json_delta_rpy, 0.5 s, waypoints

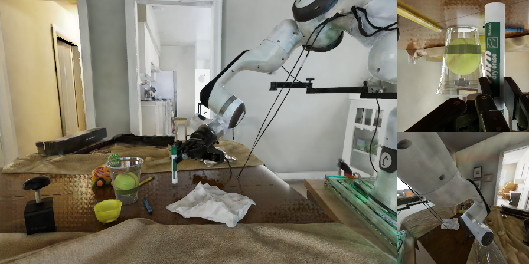R 580 -100 86, 47 83 -30, -87 49 1, 18. Camera 405 545 282, 16 -97 -17, -99 -16 0

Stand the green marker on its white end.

{"arm": {"position": {"x": 0.3, "y": -2.4, "z": -6.3}, "rotation": {"roll": -0.6, "pitch": 0.5, "yaw": -0.8}, "grip": 0.09}}
